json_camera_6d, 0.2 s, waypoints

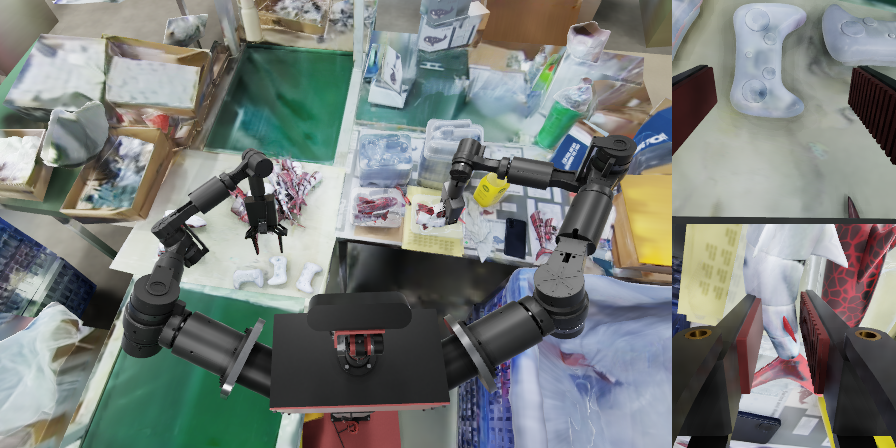R 397 -18 1362, 16 34 93, -19 -91 37, 22. L -234 97 1340, 6 83 56, -100 8 -1, 77. Camera 1318, -2 -47 -88
{"right": {"position": [0.397, -0.018, 1.362], "rotation": [-0.969, 0.231, 0.081, -0.186, -0.911, 0.369], "gripper": 0.022}, "left": {"position": [-0.234, 0.097, 1.340], "rotation": [0.051, 0.556, -0.830, -0.997, 0.076, -0.010], "gripper": 0.077}}

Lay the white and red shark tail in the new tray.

{"right": {"position": [0.395, -0.013, 1.371], "rotation": [-0.970, 0.229, 0.081, -0.184, -0.911, 0.368], "gripper": 0.016}, "left": {"position": [-0.234, 0.097, 1.340], "rotation": [0.051, 0.556, -0.830, -0.997, 0.076, -0.010], "gripper": 0.078}}
